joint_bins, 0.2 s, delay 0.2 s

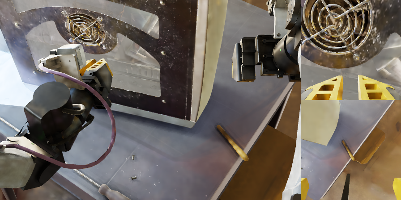R joints -12 78 99 -84 -6 -12, 275 -268 312, 46 2 -89, 3 -100 -1, 93. L joints -35 79 29 49 -18 -20, 361 42 224, 96 -29 -2, -26 -90 34, 13. Camera -189 -67 833, 61 1 -80, 1 -100 0

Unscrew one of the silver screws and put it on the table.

128 128 128 128 128 128 255 129 133 132 129 129 128 34
